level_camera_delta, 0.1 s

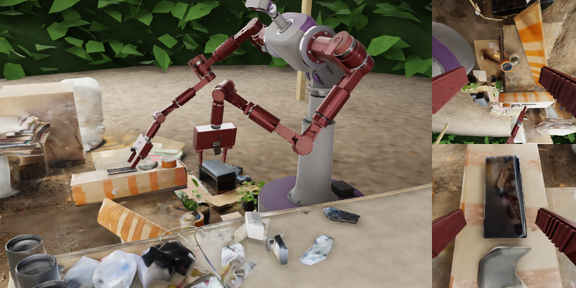R -465 894 2142, -55 81 -22, -36 2 93, 90. L -16 645 1572, -9 97 23, -94 -1 -35, 91. Camera 1058, 0 34 94, 100 0 0

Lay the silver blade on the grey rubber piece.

R529471515507495493483 L500500500500500500501
